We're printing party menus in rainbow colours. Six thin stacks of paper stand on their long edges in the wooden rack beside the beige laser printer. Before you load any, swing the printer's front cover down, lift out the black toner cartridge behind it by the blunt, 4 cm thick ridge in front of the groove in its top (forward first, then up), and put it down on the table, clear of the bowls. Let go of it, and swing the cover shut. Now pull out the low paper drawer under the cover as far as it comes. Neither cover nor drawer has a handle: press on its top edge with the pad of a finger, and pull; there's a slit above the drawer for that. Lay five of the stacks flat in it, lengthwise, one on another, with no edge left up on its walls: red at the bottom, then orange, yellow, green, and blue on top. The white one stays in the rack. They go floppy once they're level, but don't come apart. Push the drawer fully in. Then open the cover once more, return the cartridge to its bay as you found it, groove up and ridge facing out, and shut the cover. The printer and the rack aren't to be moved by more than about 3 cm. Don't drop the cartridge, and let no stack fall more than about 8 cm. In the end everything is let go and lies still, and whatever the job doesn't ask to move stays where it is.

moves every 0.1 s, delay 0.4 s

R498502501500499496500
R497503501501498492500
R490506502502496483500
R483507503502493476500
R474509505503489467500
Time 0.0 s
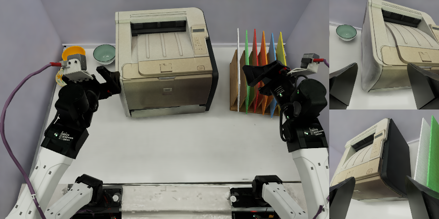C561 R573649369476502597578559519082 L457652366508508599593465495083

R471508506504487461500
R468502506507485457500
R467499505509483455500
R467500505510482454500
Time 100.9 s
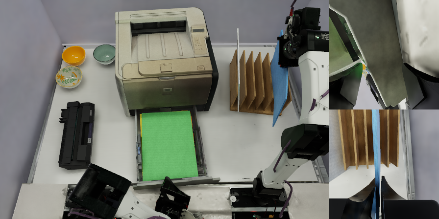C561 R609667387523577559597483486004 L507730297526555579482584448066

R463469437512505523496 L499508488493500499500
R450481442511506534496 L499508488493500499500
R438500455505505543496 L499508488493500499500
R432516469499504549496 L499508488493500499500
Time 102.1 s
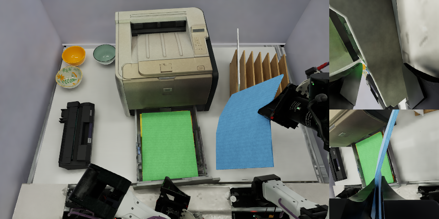C561 R570653333472564571580557480004 L507730297526555579482584448066

R429509529514486537496 L499508488493500499500
R439512529518485530496 L499508488493500499500
R456512528518487522496 L499508488493500499500
R467512525518488515496 L499508488493501499500
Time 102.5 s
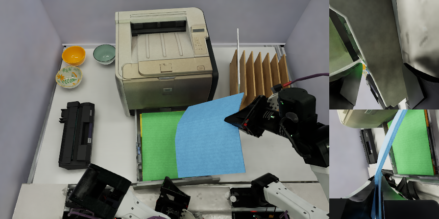C561 R547664332441552562553583482004 L507730297526555579482584448066

R478507520513492511496 L499508488493500499500
R486507517509495507496 L499508488493500499500
R491499512506497505496 L499508488493500499500
R494491510506498505496 L499508488493500499500
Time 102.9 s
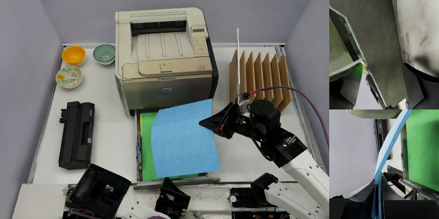C561 R531681338424534555537593493004 L507730297526555579482584448066

R496490509505499504496 L499508488493500499500
R496492509504499504496 L499508488493501499500
R497494509503500503496 L499508488493500499500
R497494508502500503496 L499508488493500499500
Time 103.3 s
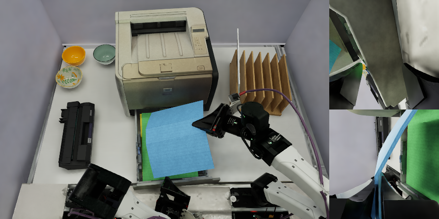C561 R528686340421531552535594497004 L507730297526555579482584448066

R498496507502500502496 L499508488493500499500
R498495504 L499508488493500499500
R499495502 L499508488493500499500
R499497501 L499508488493500499500
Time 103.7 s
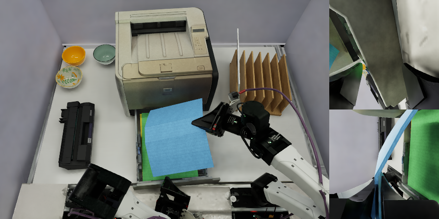C561 R528685341420529552534594500004 L507730297526555579482584448066

L499508488493500499500
L499508488493500499500
L499508488493500499500
L499508488493500499500
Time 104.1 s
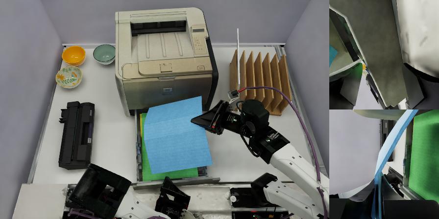C561 R527684342419527553532595502004 L507730297526555579482584448066

R499501501501499501496 L499508488493500499500
R498501502503498503496 L499508488493500499500
R499513507505497504496 L499508488493500499500
R500526510506496504496 L499508488493500499500
R500541511505497503496 L499508488493501499500
R499546510505498503496 L499508488493501499500
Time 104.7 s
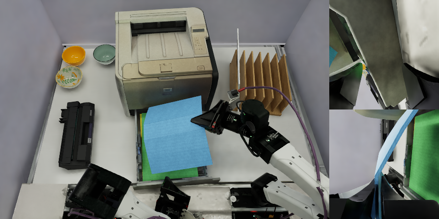C561 R527683342419526552532595502004 L507730297526555579482584448066

R496543506506499503496 L499508488493500499500
R495539505507499503496 L499508488493500499500
R494533504507500503496 L499508488493500499500
R493530504506501503496 L499508488493501499500
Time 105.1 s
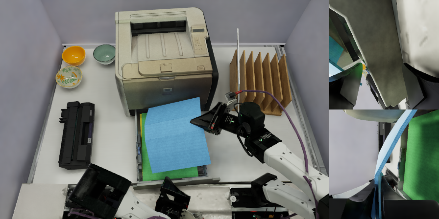C561 R528694346418524551530595502004 L507730297526555579482584448066

R491525501504501501496 L499508488493500499500
R489522499502501500496 L499508488493500499500
R488514496501500499496 L499508488493500499500
R489512495499500499496 L499508488493500499500
